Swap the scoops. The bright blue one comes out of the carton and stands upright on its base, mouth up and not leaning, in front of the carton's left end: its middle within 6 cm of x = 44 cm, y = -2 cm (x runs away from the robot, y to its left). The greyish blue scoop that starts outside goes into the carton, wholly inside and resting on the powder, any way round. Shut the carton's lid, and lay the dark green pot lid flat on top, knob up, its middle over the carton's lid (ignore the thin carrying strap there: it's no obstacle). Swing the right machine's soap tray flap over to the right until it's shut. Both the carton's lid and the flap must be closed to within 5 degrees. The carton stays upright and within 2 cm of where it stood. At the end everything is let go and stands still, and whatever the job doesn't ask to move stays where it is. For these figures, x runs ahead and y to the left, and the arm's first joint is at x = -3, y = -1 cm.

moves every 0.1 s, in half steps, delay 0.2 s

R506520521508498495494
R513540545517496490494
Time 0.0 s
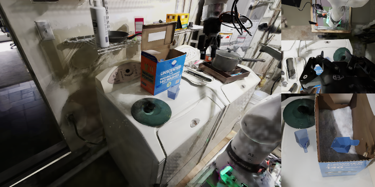C536 R580565408507597475420490441089e622500316

R519558564523496485495
R518552554521496486500
R520554556520496484494
R523554564524496483494
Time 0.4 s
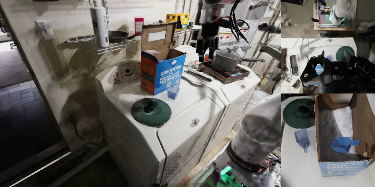C536 R582570413510598482420497439083e622500317

R526560572528496481494
R522548556522498483500
R520550556522498483494
R521552562526498483494
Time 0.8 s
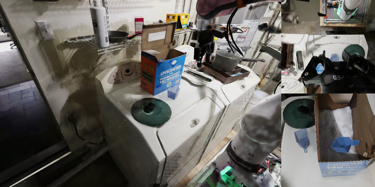C536 R585579423519598494423511437076e620499319

R524558572528498483495
R520548556523498485500
R522550558523498485493
R523552564526498483493
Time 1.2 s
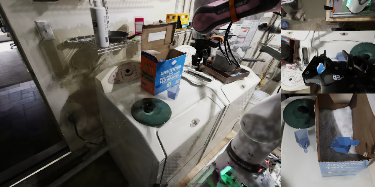C536 R587587432526596506426524438070e618498321

R524558572528498483494
R518548556523498485500
R518550558523498485494
R519550564527496485494
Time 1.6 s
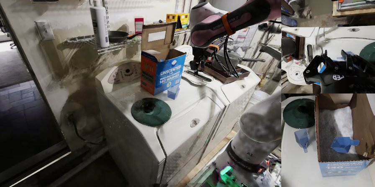C536 R590594440532593516429535439063e615498324

R522556572528496483495
R516548557523498485500
R514552559523498487494
R515552565525496487493
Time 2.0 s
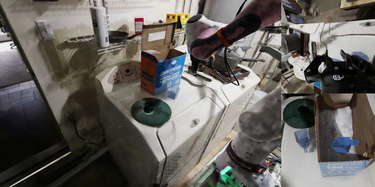C536 R593603450539587529434549443058e611497331

R518558572527496485495
R514550559521498488500
R513552561521498488494
R512550571525496487494
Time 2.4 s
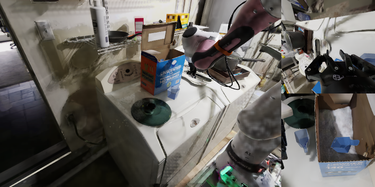C536 R596611459545580539439560448051e607498340

R513552583529496487495
R510546571523496489500
R510552571521498492495
R512556573521496492495
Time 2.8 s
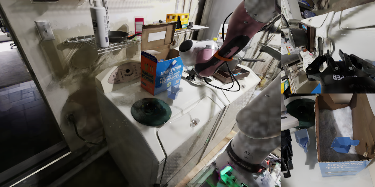C536 R599619466550571549445570454045e604500350

R514558573521496492495
R511552563515498494500
R512548553510500497500
R513538545508500499500
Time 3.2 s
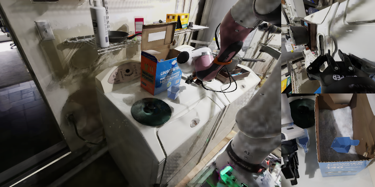C536 R601626472552565555449576459040e601502359

R514530539506500499500
R514526533
R511520529
R509518527
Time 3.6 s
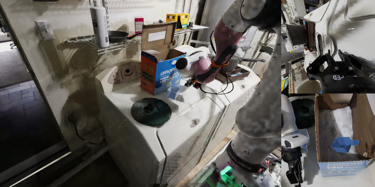C536 R603633476553563556450577460040e599506367

R507516525
R507516523
R507516523
R506512521
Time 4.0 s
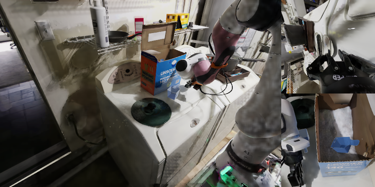C536 R604636478554563556451578461040e598508370

R504508520
R502502520
R502500518
R500498518
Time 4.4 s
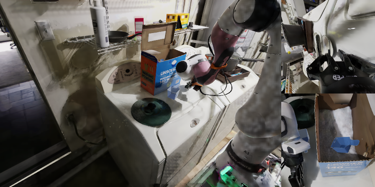C536 R605638478554563556451578461040e598508371

R502498516
R502498514
R501500508
R500502504
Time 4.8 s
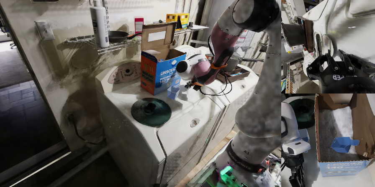C536 R605638480553562557450578461040e598509372

hold
hold
hold
R511498507
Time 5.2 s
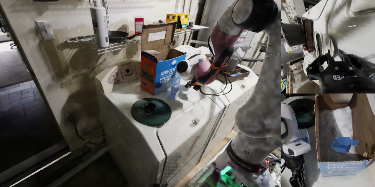C536 R605638481553562558450578462040e598509372

R522498516
R531498523
R535500528
R533488527
R529476525
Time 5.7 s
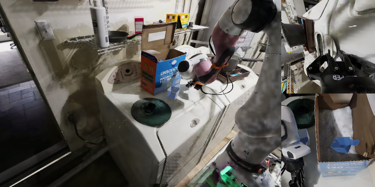C536 R609638483553562558450578462040e598509373

R527450523
R531426525
R543402529498500498500
R554386530496504504500
